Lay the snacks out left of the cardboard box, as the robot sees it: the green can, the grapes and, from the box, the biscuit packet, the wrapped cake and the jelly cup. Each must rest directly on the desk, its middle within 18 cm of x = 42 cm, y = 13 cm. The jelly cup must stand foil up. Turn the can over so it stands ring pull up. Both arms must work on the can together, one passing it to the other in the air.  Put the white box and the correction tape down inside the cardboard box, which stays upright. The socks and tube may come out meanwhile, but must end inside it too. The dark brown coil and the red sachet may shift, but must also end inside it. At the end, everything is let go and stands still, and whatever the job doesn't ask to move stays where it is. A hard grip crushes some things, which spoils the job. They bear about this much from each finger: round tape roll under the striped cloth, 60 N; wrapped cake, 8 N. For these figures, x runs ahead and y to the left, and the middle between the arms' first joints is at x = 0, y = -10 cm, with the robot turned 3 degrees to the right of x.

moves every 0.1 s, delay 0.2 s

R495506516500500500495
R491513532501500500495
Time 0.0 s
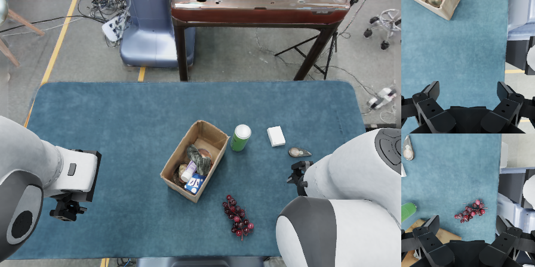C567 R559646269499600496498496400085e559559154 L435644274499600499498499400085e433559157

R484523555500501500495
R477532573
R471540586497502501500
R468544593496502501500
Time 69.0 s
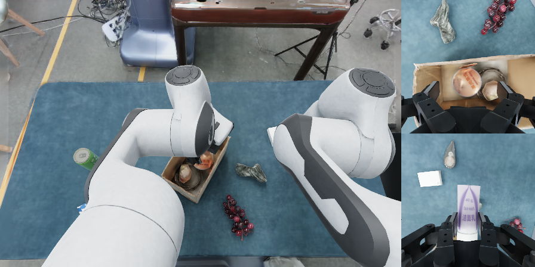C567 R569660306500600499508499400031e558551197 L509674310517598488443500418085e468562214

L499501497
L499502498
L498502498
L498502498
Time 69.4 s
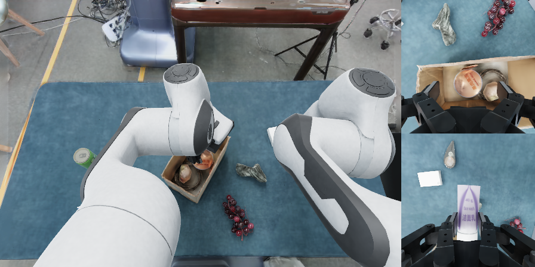C567 R569660306500600499508499400031e558551197 L509673310519597487443500418085e467561214

L498502498
L499501499
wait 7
L503516500501499501500
L505532499
L509548498502498502500
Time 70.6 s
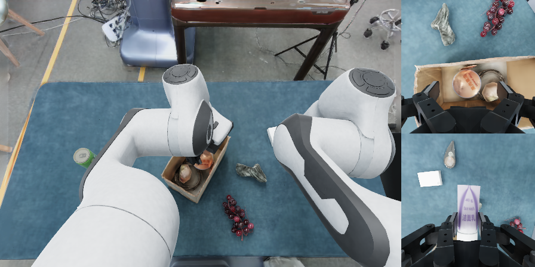C567 R569660306500600499508499400031e558551197 L509673310519597487443500418085e467561214

L509561499502498504500
L506564503502498505500
L504563506501499506500
L501556509501499505500
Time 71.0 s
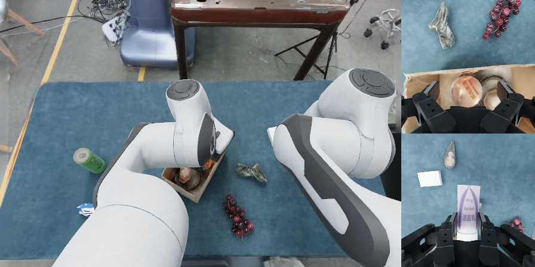C567 R569660306500600499508499400031e558551197 L512683307521597489445502417085e470563215

L500550510501500504500
L500542511501500503500
L501536511
L502533511
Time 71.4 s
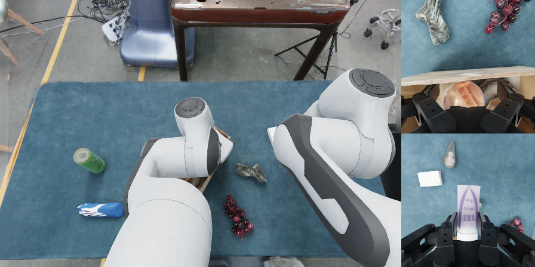C567 R569660306500600499508499400031e558551197 L512697306518598489445501417085e477568218

L503532511
L499528514
L494526517
L490522519
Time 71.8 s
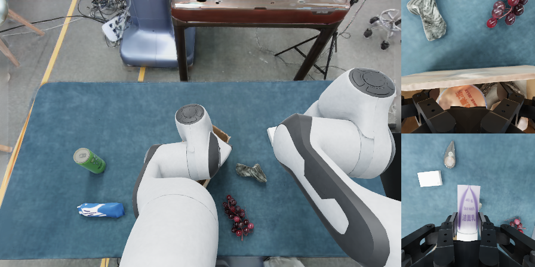C567 R569660306500600499508499400031e558551197 L511704306518598490445501416085e480571220

L487519520
L487519519
L487520517
L491519513
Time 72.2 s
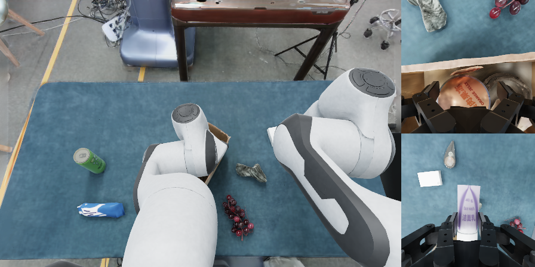C567 R569660306500600499508499400031e558551197 L509706309518598490445502417085e480573223

L495519509
L498519507499500503500
L500519506499500503500
L500519506499500503500
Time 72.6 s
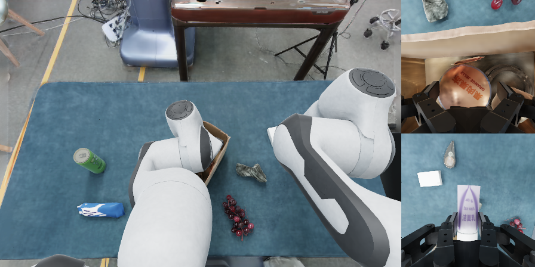C567 R569660306500600499508499400031e558551197 L506706311518598491445503416085e480573224

L500519506499500503500
L499518505499500503460
L497517503498500503460
L496514499498500502460
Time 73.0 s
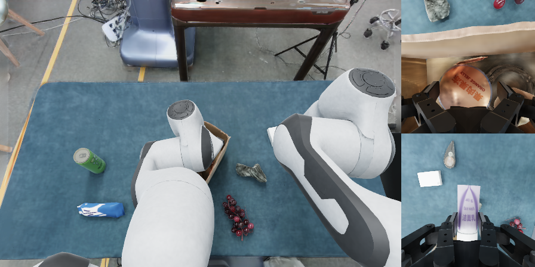C567 R569660306500600499508499400031e558551197 L507707312518598491445503416085e481574225

L494511496498500502460
L495506496499500502460
L497502497500500501460
L497500495500500501462
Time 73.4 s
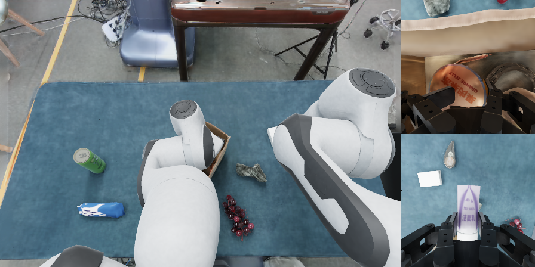C567 R569660306500600499508499400031e558551197 L506709313517598490445501416041e483577226

L497501495500500501465
L497500495500500501465
L497500495500500501466
L497500495
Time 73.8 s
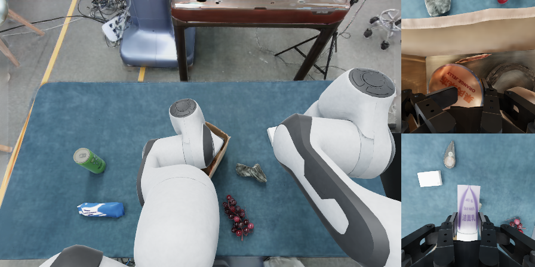C567 R569660306500600499508499400031e558551197 L506709313517598490445501416034e483577226

L497500495
L497500495
L497500495
L497500495
L497500495
L497500495
L497500495
L497500495
L497500495
L497500495
L497500495
L497500495
L497500495
L497500495
L497500495
L497500495
L497492495500500501514
L497484495
L497476495
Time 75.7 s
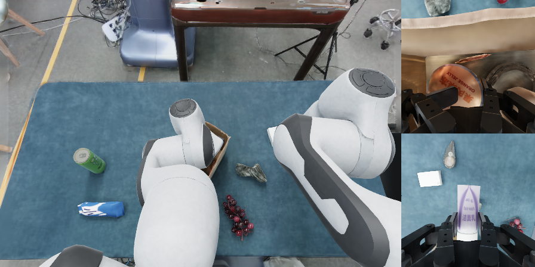C567 R569660306500600499508499400031e558551197 L506709313517598490445501416034e483577226

L497468495500500501496
L496463497502495503487
L495461498505489504488
L493464501508481505500
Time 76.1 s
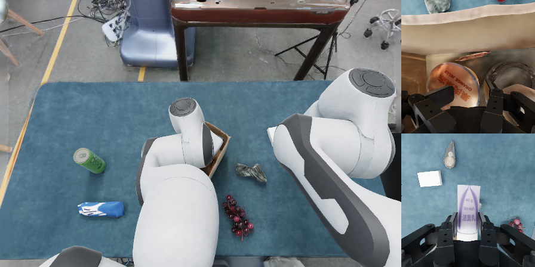C567 R569660306500600499508499400031e558551197 L505708314516598490445501416041e482576226

L490470501512475507500
L487477499512473507540
L487481496512474507540
L488484494509479505540
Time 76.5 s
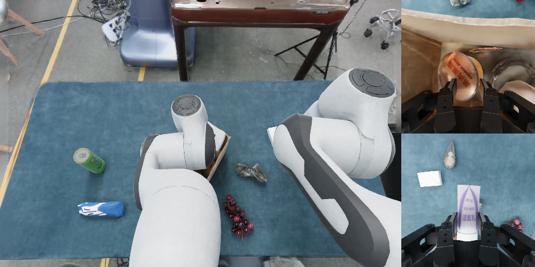C567 R569660306500600499508499400031e558551197 L504702319510599501461505408035e483574222

L489485495508483504537
L491487494505489503524
L492488494503494502512
L493490494502497501500
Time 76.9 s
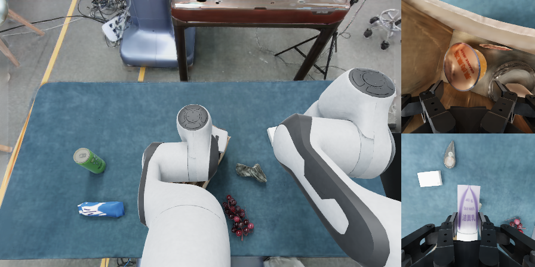C567 R569660306500600499508499400031e558551197 L502700320504599512480512403079e485573217

L494490494
L494491494
L495491493
L497491493
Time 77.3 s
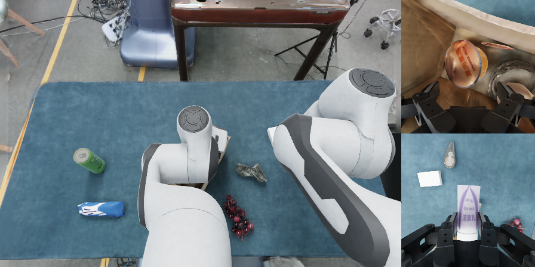C567 R569660306500600499508499400031e558551197 L501699320503599513482513402085e485573216

L500492492
L502493493
L501494495
L501496497
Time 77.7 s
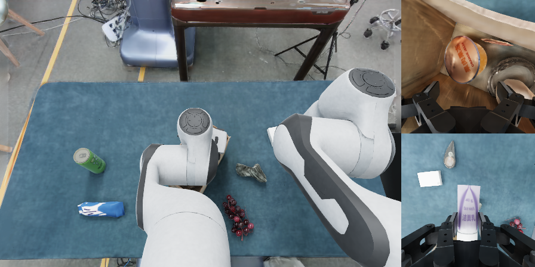C567 R569660306500600499508499400031e558551197 L500698319501599515483515402085e484572215

hold
hold
L500502502
L500502503
